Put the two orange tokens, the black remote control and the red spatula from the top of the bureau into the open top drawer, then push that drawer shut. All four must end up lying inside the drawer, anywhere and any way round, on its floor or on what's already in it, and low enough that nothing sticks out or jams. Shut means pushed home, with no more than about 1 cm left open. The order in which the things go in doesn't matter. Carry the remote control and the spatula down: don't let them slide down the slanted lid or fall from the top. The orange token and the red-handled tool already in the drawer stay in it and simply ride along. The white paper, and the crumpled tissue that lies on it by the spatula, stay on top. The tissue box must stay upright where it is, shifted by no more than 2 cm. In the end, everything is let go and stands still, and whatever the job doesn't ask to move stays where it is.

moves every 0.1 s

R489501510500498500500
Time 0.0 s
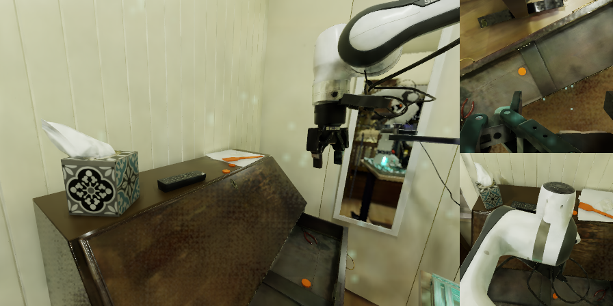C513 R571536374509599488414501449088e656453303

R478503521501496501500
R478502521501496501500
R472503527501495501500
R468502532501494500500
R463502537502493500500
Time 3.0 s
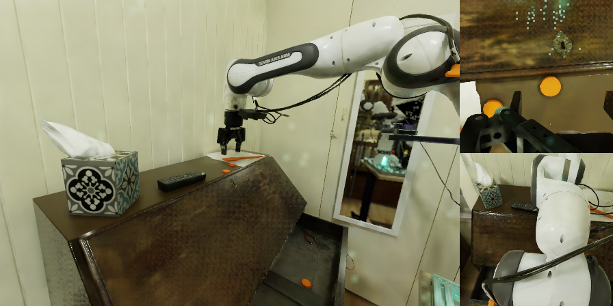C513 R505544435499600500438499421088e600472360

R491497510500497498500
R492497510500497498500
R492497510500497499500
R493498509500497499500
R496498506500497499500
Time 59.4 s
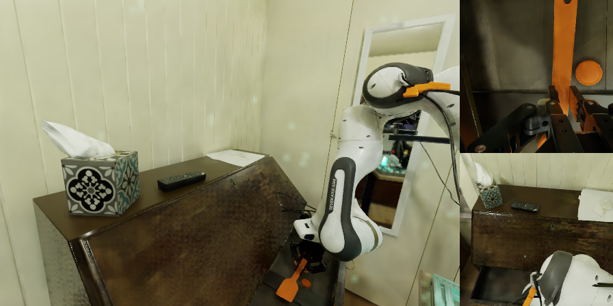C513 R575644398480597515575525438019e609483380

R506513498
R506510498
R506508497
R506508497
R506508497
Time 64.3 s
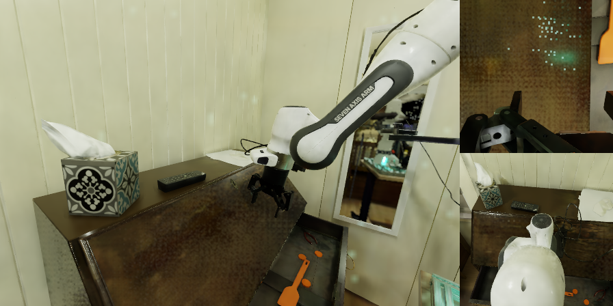C513 R533580395488598512576517438088e623453334

R424459500495500497500
R422462500494500498500
R420464501494500498500
R419466502494500498500
R417467503493500498500
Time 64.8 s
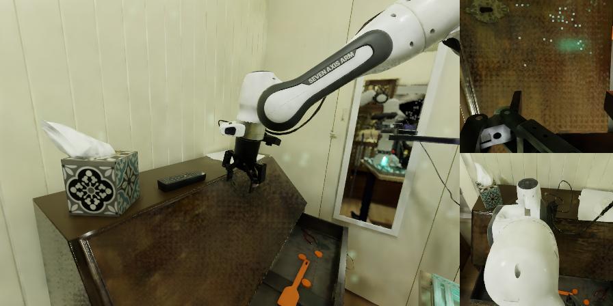C513 R511560394492599510576513436088e617455338

R415468505493500498500
R414470507493500498500
R420477510493499498500
R427484511493499499500
R435491511493499499500
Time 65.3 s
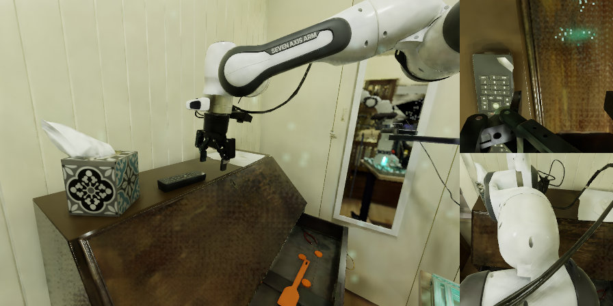C513 R489545395496600508576509436088e603464347

R445496510493500500500
R451499509493500500500
R457501508494499500500
R462502507495499500500
R466504506495499501500
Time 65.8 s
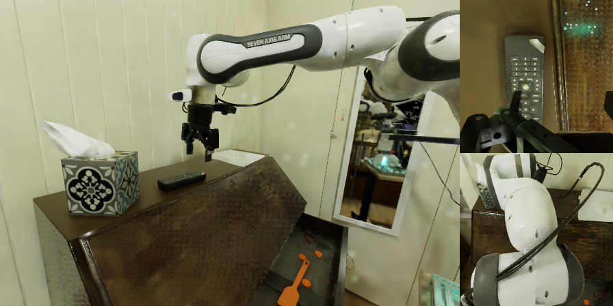C513 R478541397498600505576505435088e592474353

R470505505495499501500
R473507505496499501500
R475507504496499501500
R476508504496499501500
R476508503496499501500
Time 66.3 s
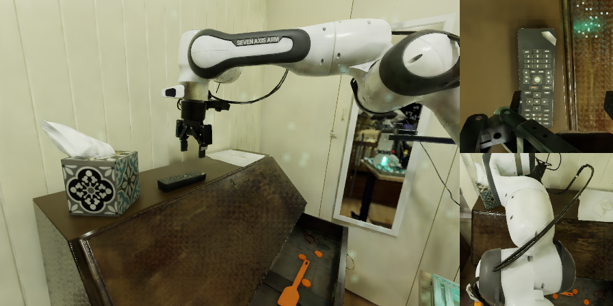C513 R473538399499600504576504435088e586480354

R478509503496499502500
R481511503496499502500
R485512502497498502500
R487513502497498501500
R488512501497498501500
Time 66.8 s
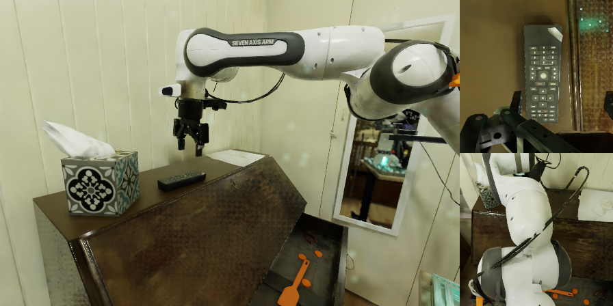C513 R471538399498600504575504434088e583484355

R489512501497498501500
R489511501497498502500
R492508502498498502500
R495503502498498502500
R496498501
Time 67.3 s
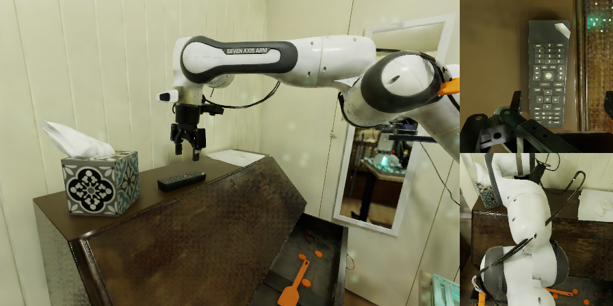C513 R469542400498600502576503435088e581488355

R498496499
R499496497
R500498496
R501500497
R501500498
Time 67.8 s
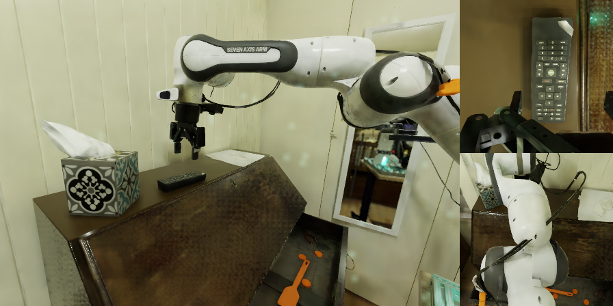C513 R468541399497600501576503436088e580489356

R502500499
R502500499
hold
hold
hold
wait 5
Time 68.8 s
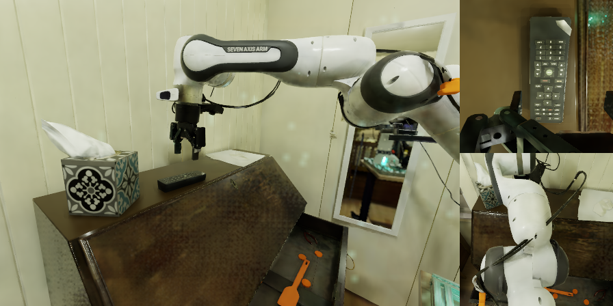C513 R468541399497600501577503436088e581488356

hold
hold
hold
R498501500
R498501500
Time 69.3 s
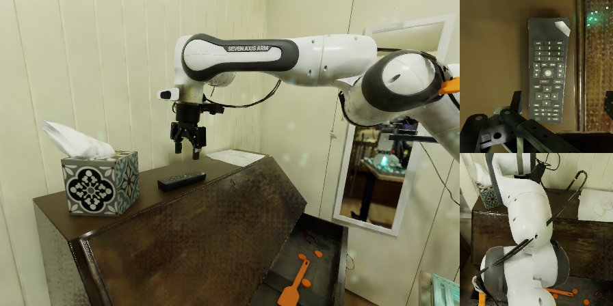C513 R469541399497600501577503436088e581488356

hold
hold
hold
hold
R497511502
R495522504499501499500
